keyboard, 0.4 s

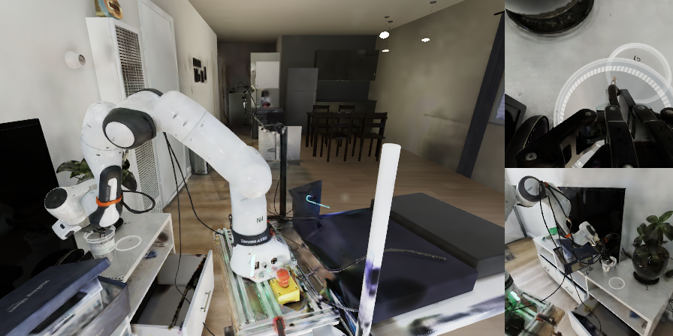R -647 602 916, -10 75 65, 99 0 15, 9. Camera 1247, 0 33 95, 100 0 0

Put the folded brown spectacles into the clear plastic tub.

> r1 x8
